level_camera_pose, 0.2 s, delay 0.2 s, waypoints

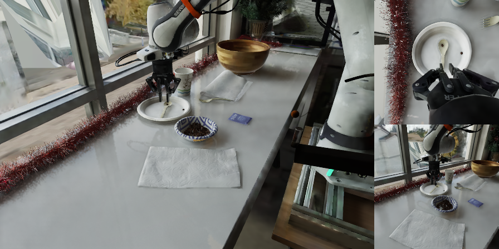R -91 423 905, 0 100 0, 99 0 -16, 25. Camera 489, 0 51 86, 100 0 0
R477606476500600500599500484025

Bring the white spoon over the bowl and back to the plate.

R477608476501600500599499484026
